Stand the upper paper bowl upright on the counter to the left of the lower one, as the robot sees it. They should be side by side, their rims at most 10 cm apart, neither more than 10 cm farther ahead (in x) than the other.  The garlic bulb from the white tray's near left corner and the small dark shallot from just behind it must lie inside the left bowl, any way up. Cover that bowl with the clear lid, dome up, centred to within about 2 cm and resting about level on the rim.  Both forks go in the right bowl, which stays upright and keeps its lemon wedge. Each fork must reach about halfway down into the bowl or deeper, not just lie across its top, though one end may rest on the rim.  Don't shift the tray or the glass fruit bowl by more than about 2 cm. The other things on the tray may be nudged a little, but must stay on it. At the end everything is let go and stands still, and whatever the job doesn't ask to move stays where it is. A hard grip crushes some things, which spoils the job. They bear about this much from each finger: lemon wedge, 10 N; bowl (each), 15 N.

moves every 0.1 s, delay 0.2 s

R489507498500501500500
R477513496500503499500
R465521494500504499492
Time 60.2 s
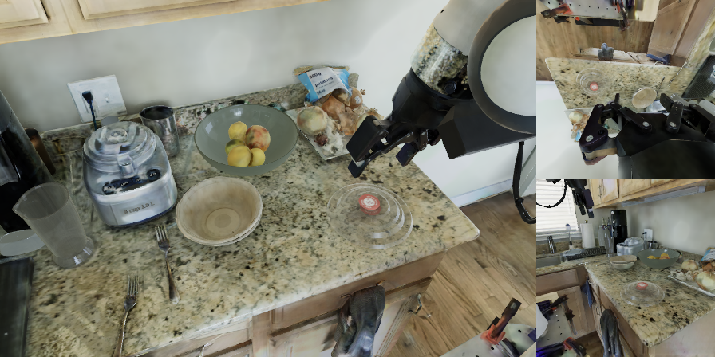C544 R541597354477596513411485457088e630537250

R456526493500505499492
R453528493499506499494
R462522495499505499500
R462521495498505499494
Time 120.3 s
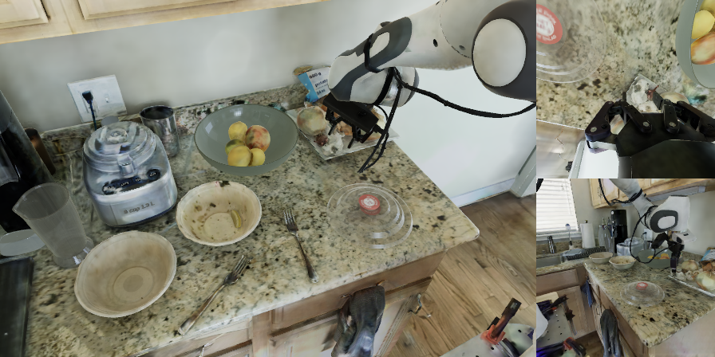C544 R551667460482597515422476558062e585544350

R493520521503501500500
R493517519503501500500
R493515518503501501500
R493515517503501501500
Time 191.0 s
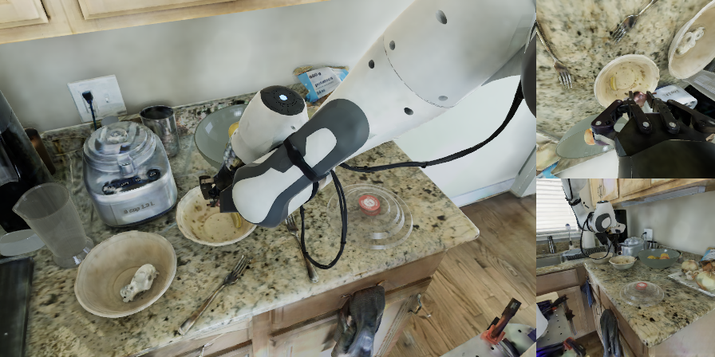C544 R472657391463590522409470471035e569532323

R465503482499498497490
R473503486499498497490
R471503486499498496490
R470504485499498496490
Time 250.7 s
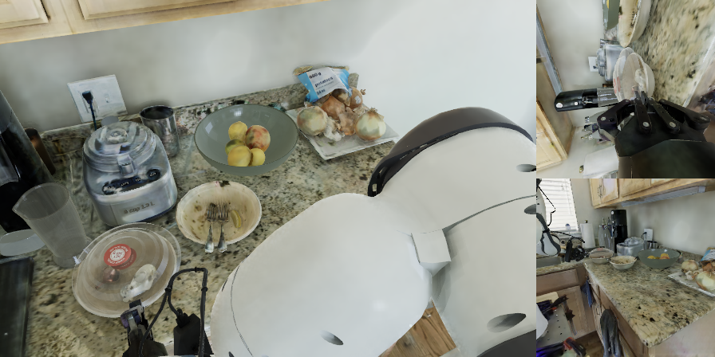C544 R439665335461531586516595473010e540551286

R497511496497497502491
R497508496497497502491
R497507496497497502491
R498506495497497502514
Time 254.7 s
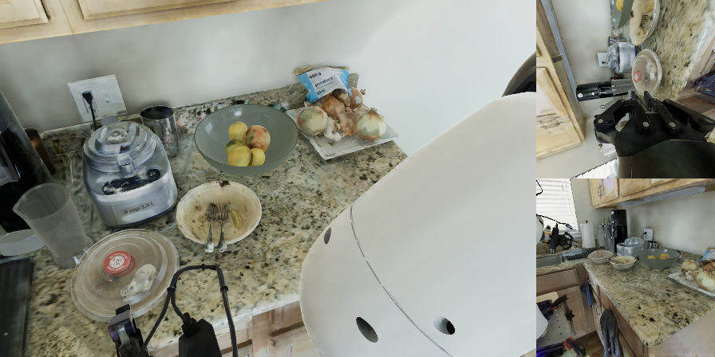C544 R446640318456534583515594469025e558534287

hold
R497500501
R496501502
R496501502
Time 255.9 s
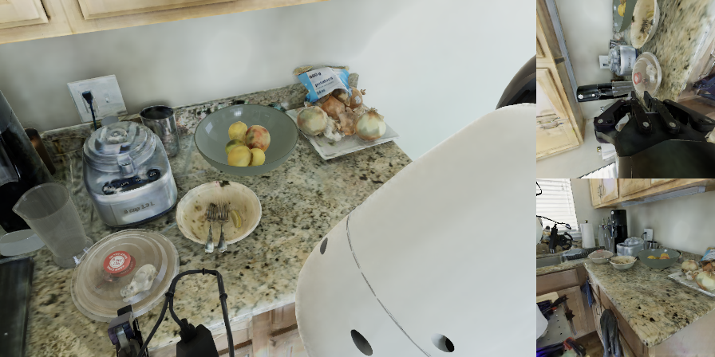C544 R447640317458533585515594471025e557535286

hold
hold
hold
hold
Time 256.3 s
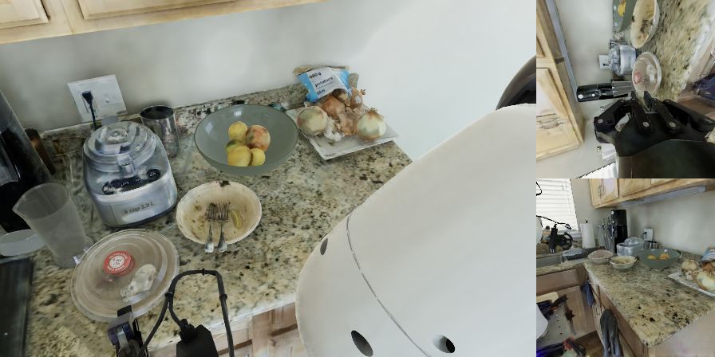C544 R447640317458533585515594471025e557535286

hold
hold
hold
hold
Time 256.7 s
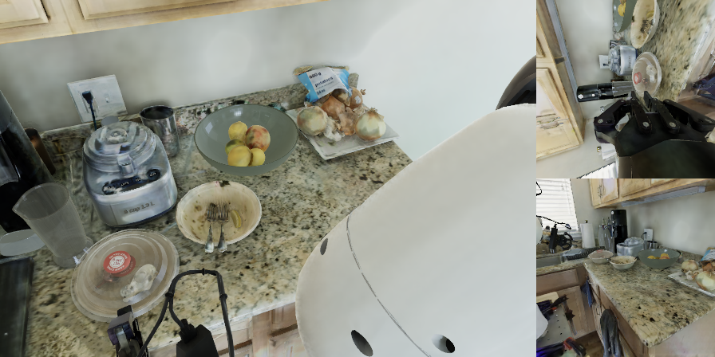C544 R447640317458533585515594471025e557535286

hold
hold
hold
hold
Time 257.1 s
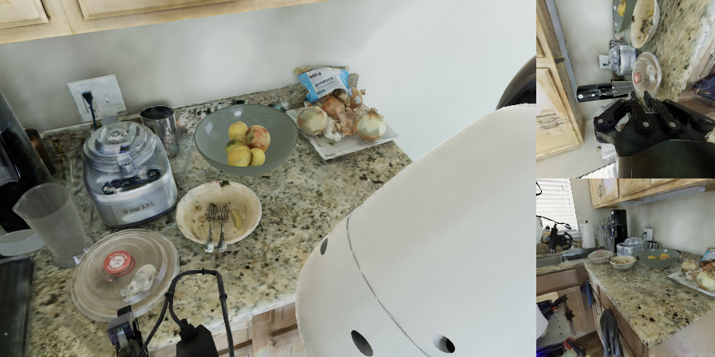C544 R447640317458533585515594471025e557535286

done
